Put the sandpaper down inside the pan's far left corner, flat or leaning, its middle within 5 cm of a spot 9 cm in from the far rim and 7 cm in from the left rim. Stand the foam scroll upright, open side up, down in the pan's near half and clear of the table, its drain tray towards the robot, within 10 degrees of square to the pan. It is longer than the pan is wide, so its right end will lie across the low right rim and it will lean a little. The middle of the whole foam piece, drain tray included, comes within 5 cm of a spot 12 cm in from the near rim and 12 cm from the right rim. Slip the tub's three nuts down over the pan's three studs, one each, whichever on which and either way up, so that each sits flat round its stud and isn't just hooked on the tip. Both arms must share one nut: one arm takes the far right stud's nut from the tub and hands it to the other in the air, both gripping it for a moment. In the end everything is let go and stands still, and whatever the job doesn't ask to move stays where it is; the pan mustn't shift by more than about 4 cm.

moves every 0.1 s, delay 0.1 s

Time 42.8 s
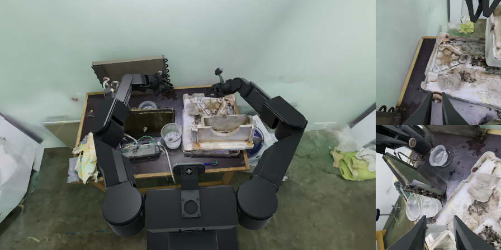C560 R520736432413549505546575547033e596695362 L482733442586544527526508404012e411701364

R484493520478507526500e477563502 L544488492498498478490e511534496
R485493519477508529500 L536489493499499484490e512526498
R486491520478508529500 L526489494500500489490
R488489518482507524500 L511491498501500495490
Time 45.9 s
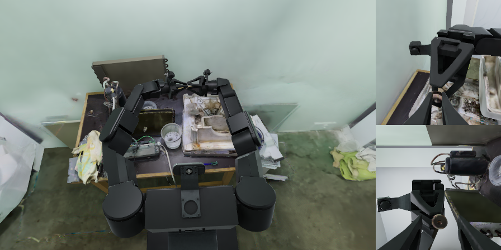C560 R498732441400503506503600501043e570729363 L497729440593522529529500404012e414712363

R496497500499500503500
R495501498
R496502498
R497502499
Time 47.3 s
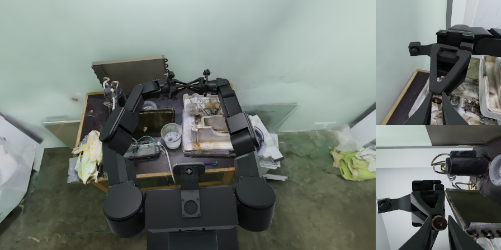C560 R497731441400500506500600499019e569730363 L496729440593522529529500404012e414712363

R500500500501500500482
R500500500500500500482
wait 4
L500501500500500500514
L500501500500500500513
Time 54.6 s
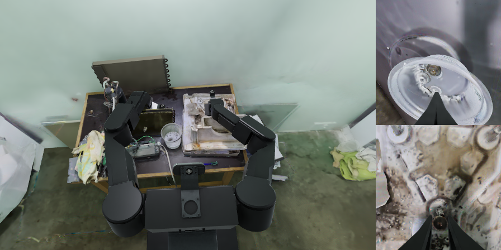C560 R532787433498596529600500508019e581722363 L436789446492594533490533406000e424704369

R501505499 L508513518507500502500
R501505498 L507517508503500502500
R500506498 L502516502
R500506498 L499513500
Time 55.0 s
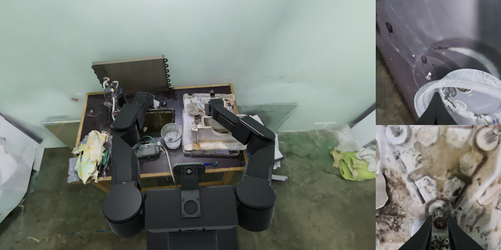C560 R533787433498595530600499508019e581722363 L438793451493591540490539409000e432706370

R500506498 L499510501
R500506498 L503506500
R500506498 L504504499
R500505498 L504503499
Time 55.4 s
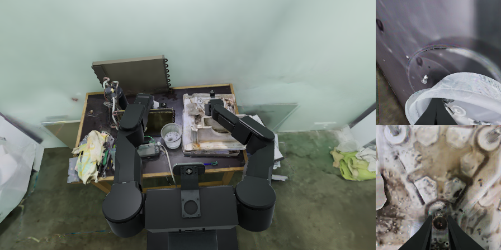C560 R533788434498595530600499508019e580723363 L437795451491591540490539408000e436707371

R500504498 L504503499
R500504498 L503503497498501501500
R500504498 L503503495497502501500
R500503497 L503502497
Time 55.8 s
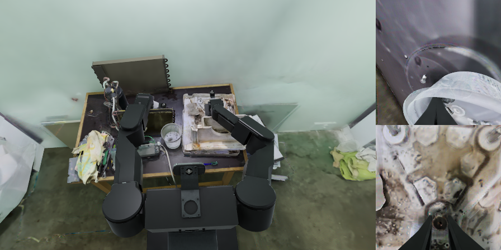C560 R533789434498595530600499508019e580723363 L437795450492592538490537408000e437707371

R500502498 L503500499
L502500500
L503500500
L502500500
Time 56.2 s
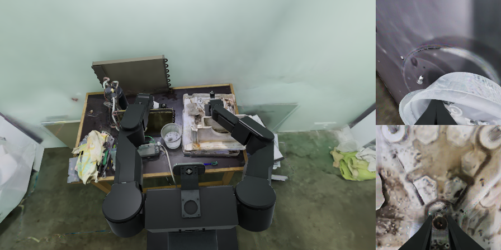C560 R533789433498596529600499508019e580723363 L437795450491592538490537408000e437707371

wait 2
R500501499500500500516 L501500498499501500500
R500500499500500501516 L500500496498501501500
R500501499500500500514 L499500495497502501500
L498499494497502500500
R501498502 L495497495497501501500
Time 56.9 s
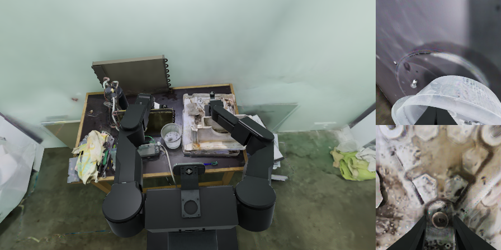C560 R533790433498596529600499508033e580724363 L438796448491593534487533407000e437707371

R500498502 L495497494497501500500
R501498502 L492497495497500500500
R500498501 L491498494497500500500
R500498501 L490498496498500501500
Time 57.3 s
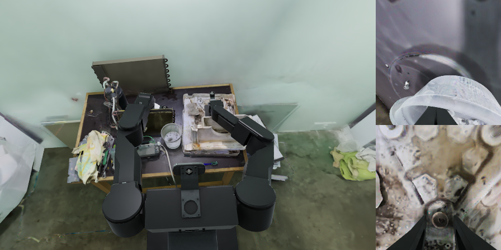C560 R533790433498596529600499508033e580724363 L438796445492595530485528405000e435706371

R501498501 L491498496498500500500
L491494500
L491490504
L491480500497501501500
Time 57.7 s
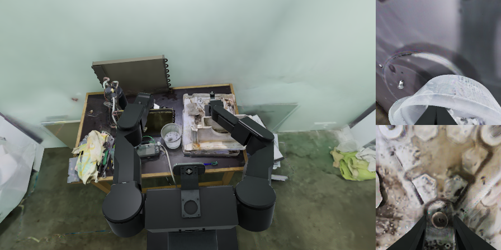C560 R533790433499596529600499508033e580724363 L438796443493596527484526405000e434705371

L490469497495502502500
L491465499496503501500
L491470499497502501500
L495485498
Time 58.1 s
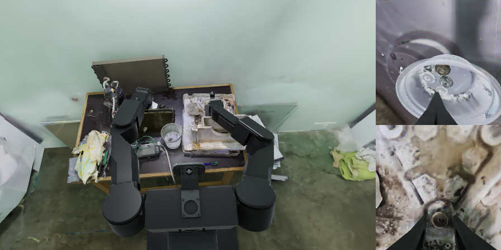C560 R533790433499596529600499508033e580724363 L436787440491598519480517403000e431700371

L498494500
L497496502
L495496502
L494496502
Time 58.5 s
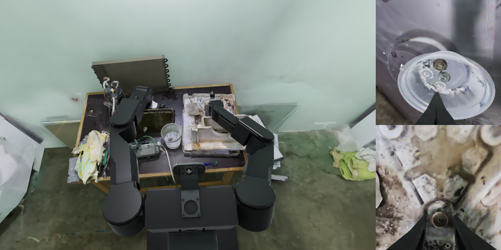C560 R533790433499596529600499508033e580724363 L437786440491598518479516404000e430699371

L495496502
L497496502
L500497502
L501498501
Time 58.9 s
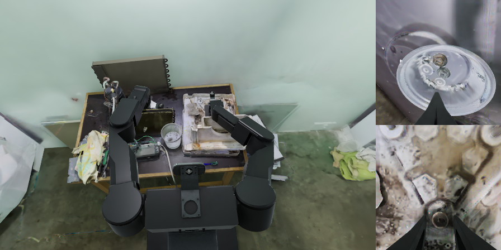C560 R533790433498596529600499508033e580724363 L435785440490598519480517403000e429698371

hold
hold
hold
hold
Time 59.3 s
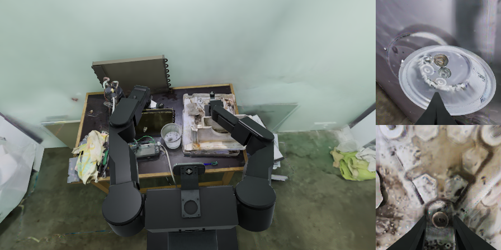C560 R533790433498596529600499508033e580724363 L435785440491598519480517403000e429699371

L501511497499502501524
L503521493499504502524
L501527493499503503518
L504532491497502501500
L504527492497500502500
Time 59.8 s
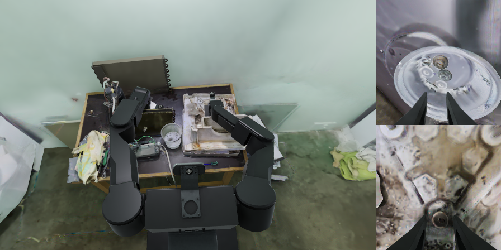C560 R533790433498596529600499508033e580724363 L434791440491598519477517404023e431700371

L507519496
L506510498
L502508497
L504508496
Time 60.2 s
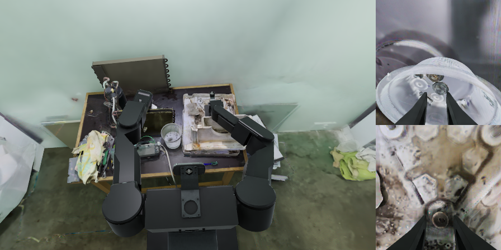C560 R533790433498596529600499508033e580724363 L435793440490598519477516404023e436703371

L504508495
L505508495
L506508495
L506507496
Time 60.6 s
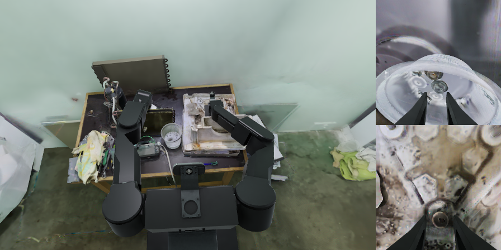C560 R533790433498596529600499508033e580724363 L434794439489598518477515404023e436703371

L506504498
L503501500
hold
L497499500
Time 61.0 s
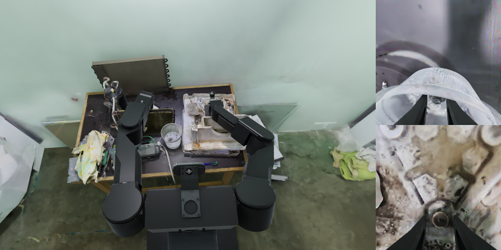C560 R533790433498596529600499508033e580724363 L436795439490598518477515404023e437704371

L498500500
hold
hold
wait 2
L499500500500500500477
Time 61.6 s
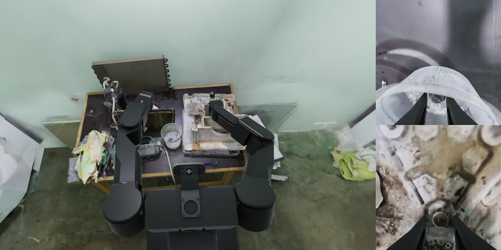C560 R533790433498596529600499508033e580724363 L436795439490598518477515404023e437704371

L499500500500500500477
L499501499500500500488
L499501499500500500488
L500501499500500499488
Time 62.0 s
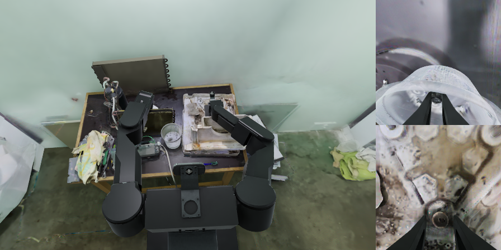C560 R533790433498596529600499508033e580724363 L436795439489598518477515404012e437704371

hold
L498500499
L498500500
hold
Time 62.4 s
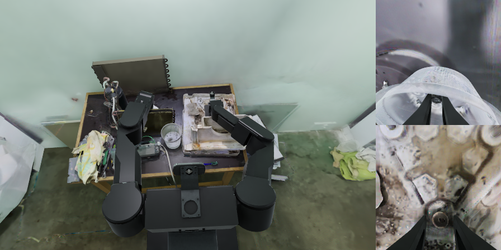C560 R533790433498596529600499508033e580724363 L436795439490598518476515404012e436704371

L497500500
hold
hold
hold
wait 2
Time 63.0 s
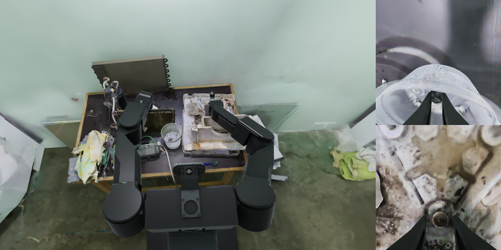C560 R533790433498596529600499508033e580724363 L436795439490598518477516404012e436704371

hold
R500488500 L501497502
R499476499500500501500 L500494504
R494456507502500509500 L502481505
R494442514503501515500 L501468504
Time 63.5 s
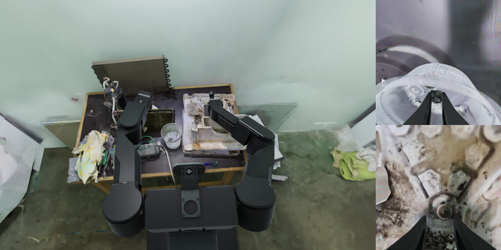C560 R530784431494596527600504508033e582722363 L434795438488598516478513403012e433702371

R493434518503502519500 L509453506502502498490
R490434518502502521500 L507441510503502498490
R488441516502502523500 L512434511503503498490
R489447514502502525500 L516432509503503499490
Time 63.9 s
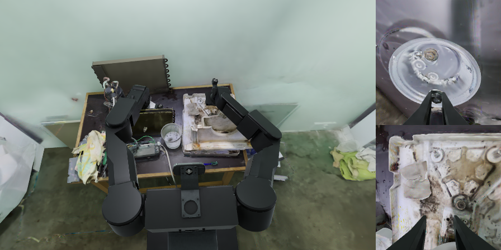C560 R524760437466590528594534506033e587718362 L434778437488598515478512403012e424694370

R492458511501503528500e505514491 L522435510503501491490
R494466509501504530500e503522488 L524440511502499483490
R490479504499504533500 L523450509500496475490
R488491502498503533500 L525456509500494469490
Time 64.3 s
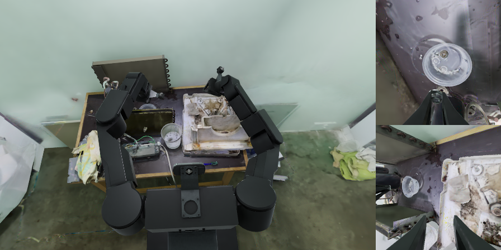C560 R520742440432567531571570505033e588723359 L445758439511598515482517403012e419686369

R486489503498503535500 L521461508499493468490
R487487504498503534500 L519462508498492468490
R489489504497503533500 L527463507498492468490
R489489504497503533500 L535465506498493468490
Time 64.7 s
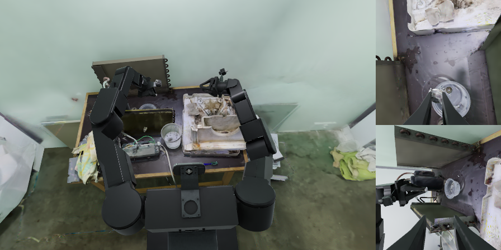C560 R514733441409527531530595504033e584734354 L457744441555582515500518402012e415686367

R489495504497502526500 L544474501497494468490
R488499503497502520500e473523494 L550487497495494468490
R486502502498501512500e478516497 L554493493495496469490
R482505500498501505500 L560488491496497468490
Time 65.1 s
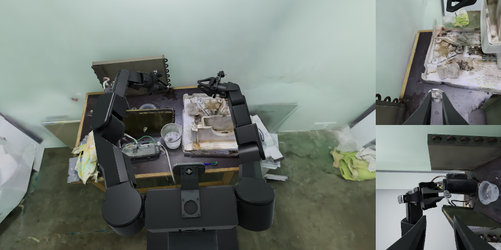C560 R509728442405500533500600502033e576741352 L475735442585548521518510402012e413695366

R485508500 L557486491498499473490
R488507499 L555487489499501478490
R491507499 L546488491500502484490
R494507498 L535489491500503489490
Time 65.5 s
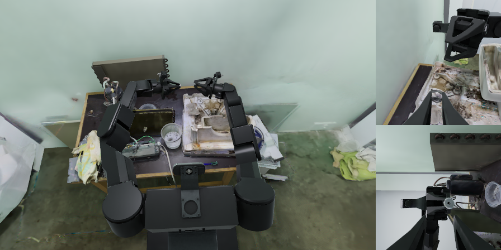C560 R505728442406500533500600501033e573743352 L491732441595519524525501403012e414707364

R496507499 L521492496500502495490
R497507499 L514493497501502497490
R497507499 L512495497
R497507499 L512496497
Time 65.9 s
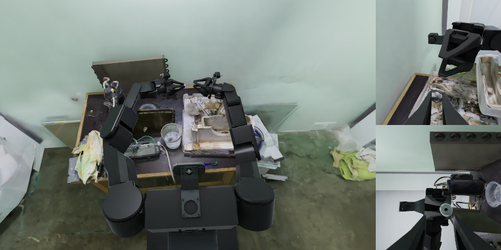C560 R505729442406500533500600501033e572743352 L493730441596515524525500403012e416709365

R497506499 L512496497
R498503499 L512496497
L510497498
L506497499
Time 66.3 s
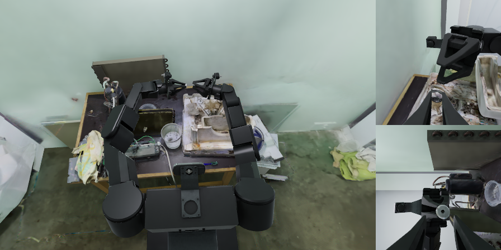C560 R504730441406500533500600500033e572744352 L496730440596514523523500403012e417709365

L501497501
L500497500
hold
hold
R494501500500500500511
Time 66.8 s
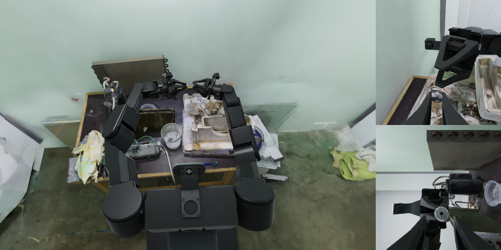C560 R504730441406500533500600500033e572744352 L496730440596514523523500403012e417709365

R489502501500500500511
R483502499500499501507
R482502499
R487503500
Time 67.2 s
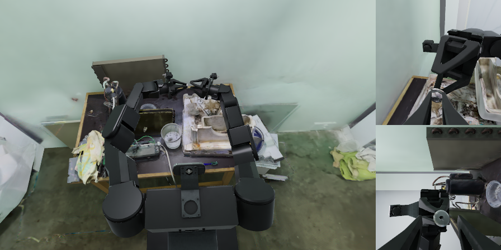C560 R499730441406500533500600501043e570744353 L496730440596514523523500403012e417709365

R491503500
R494503501
R495502500
R497502500
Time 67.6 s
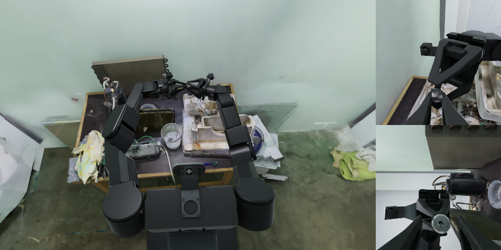C560 R496730441406500533500600501043e568744353 L496730440596514523523500403012e417709365

hold
hold
hold
R500501501500500500460
R500501501500500500460
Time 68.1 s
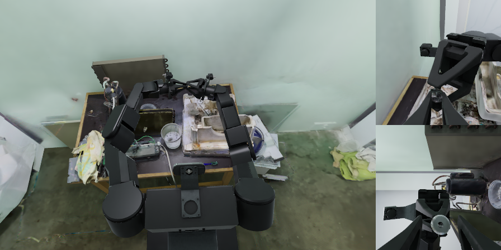C560 R496731441406500533500600501029e567744353 L496730440596514523523500403012e417709365

R499501500500500500472
R499500500500500500482
R499500500500500500482
R499500500500500500482
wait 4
L500500500500500500514
L500500500500500500513
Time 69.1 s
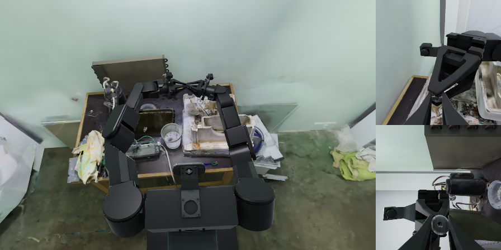C560 R496731441406500533500600501019e567744353 L496730440596515523523500403013e417709365

L500500500500500500511
hold
R502499500
R502499500
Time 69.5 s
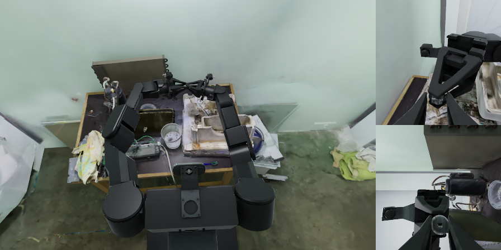C560 R495731441406500533500600501019e567744353 L496730440596515523523500403024e417709365

R502499500
R502499500 L487501500500500501500
R502499500 L475502500500500502500
R514501502500500499490 L456508503502501513500
R525504503500500498490 L443513509504502524500
R537511510502502487490 L437509515506502530500
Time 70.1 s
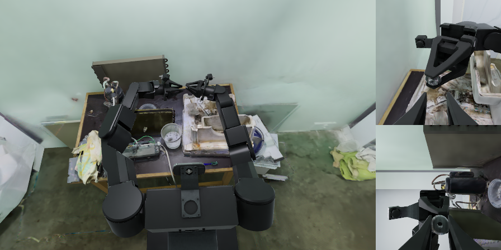C560 R497732440405501531501600500019e570743353 L485734437594530516515505401024e414703365

R545517516503504477490 L438507518507502532500
R544516520504504470490 L442513514506503533500
R539510522506503467490 L446517512505503533500
R535510520506502467490 L456523507505504534500
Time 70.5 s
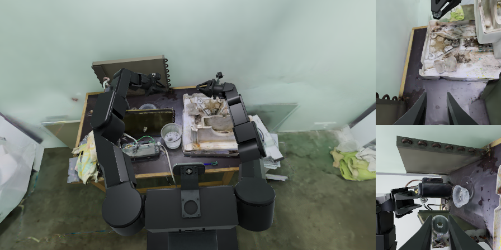C560 R513742447414535537539592505019e579735356 L462740441571569515503519402024e414688367

R537515520505503467490 L467526504505506534500
R540517520504503466490 L479531500504508533500
R540516520504503466490 L488532498504509532500
R540513521505504467490e501476512 L490533498504510532500
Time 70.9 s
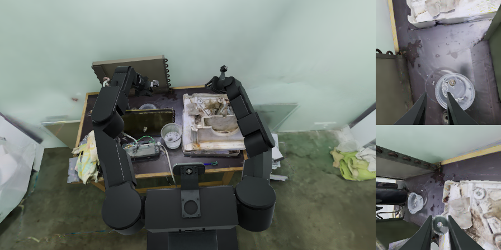C560 R526750454441568543578562510019e583724361 L447752442531594515486521403024e419683369

R540514520505504467490e497479511 L489537496503510531500
R536519518503503471490 L492543495502507523500
R535521517504503471490 L497552491500505514500
R531530514503503476490 L496553490498503507500
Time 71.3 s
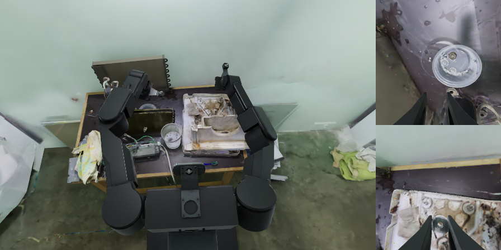C560 R543759462479583552598520509019e581718365 L442766442501598519471518406024e424687370

R521539508501501482490 L497549491498502503500
R514540503500501488490 L497537496
R510536500500502493490 L497529497
R506531496499501496490 L497520498
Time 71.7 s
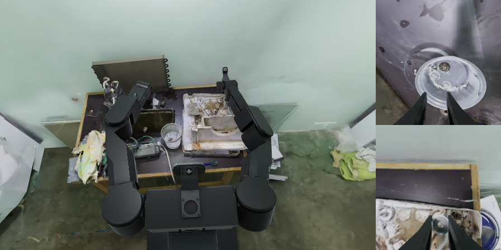C560 R549772465495583556600501508019e577717366 L442781440499598517469516406024e427695371

R500530493 L498515499
R497521495 L498510499
R496516496 L498507499
R498508498 L499505499
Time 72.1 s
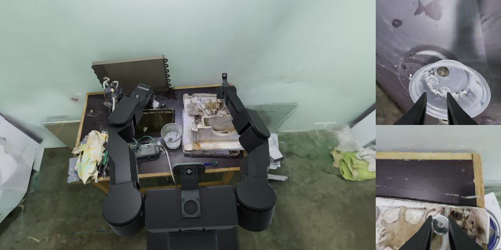C560 R549780463496583555600500508019e575720366 L441783440499598517469516406024e429697371

R500505498 L499504499
L499504499
L500504499
L500504498
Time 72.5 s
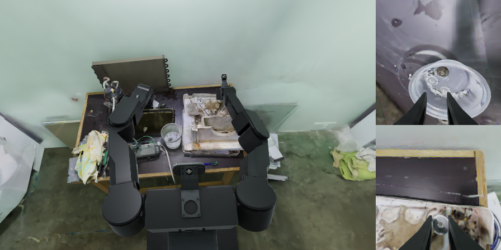C560 R549781463496584555600500507019e575721366 L441784440499599517469516406024e429697371

L500503499
hold
hold
hold
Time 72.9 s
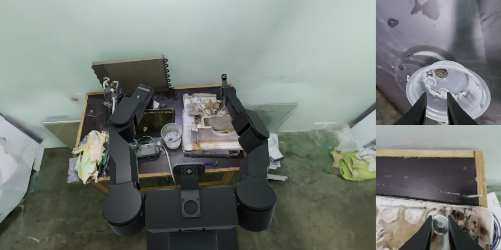C560 R549782463496584555600500508019e575721366 L441784439498599517469515406024e430697371

hold
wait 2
R498503500 L500511500
R498507499 L500523499
R498509498 L500528496
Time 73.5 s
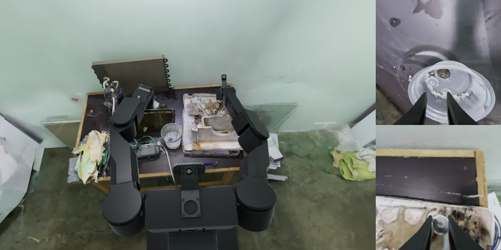C560 R548782463496584555600500508019e574721366 L441787441499598518468517407024e432699371

R499509497 L499526495
R500507499 L496515500
R499506499 L495507501
R500503499 L496503501
